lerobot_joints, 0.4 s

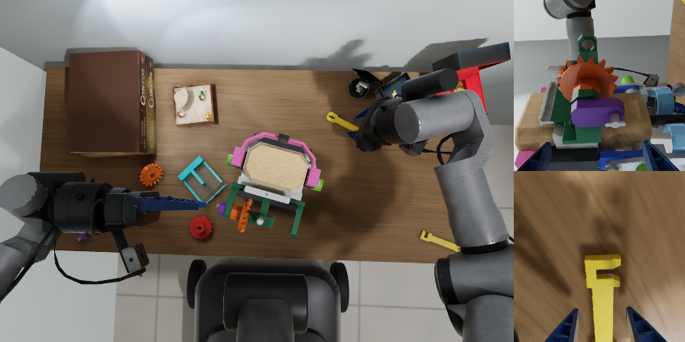R joints -41 -31 20 -64 -49 77 41, 454 -194 21, 12 24 -96, -89 46 1, 32. L joints -10 62 -30 -90 157 73 -62, 270 133 248, 0 -100 0, 2 0 -100, 59. Camera 292 5 858, 6 4 -100, 1 -100 -4
{"right_j1.pos": -40.6, "right_j2.pos": -31.5, "right_j3.pos": 19.9, "right_j4.pos": -64.4, "right_j5.pos": -49.1, "right_j6.pos": 76.9, "right_j7.pos": 41.2, "right_grip.pos": 32, "left_j1.pos": -10.0, "left_j2.pos": 62.1, "left_j3.pos": -30.2, "left_j4.pos": -90.2, "left_j5.pos": 157.3, "left_j6.pos": 73.3, "left_j7.pos": -61.5, "left_grip.pos": 58}

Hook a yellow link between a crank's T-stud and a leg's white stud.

{"right_j1.pos": -40.8, "right_j2.pos": -30.9, "right_j3.pos": 20.4, "right_j4.pos": -63.2, "right_j5.pos": -48.6, "right_j6.pos": 76.2, "right_j7.pos": 40.8, "right_grip.pos": 32, "left_j1.pos": -10.0, "left_j2.pos": 62.1, "left_j3.pos": -30.2, "left_j4.pos": -90.2, "left_j5.pos": 157.3, "left_j6.pos": 73.3, "left_j7.pos": -61.5, "left_grip.pos": 60}
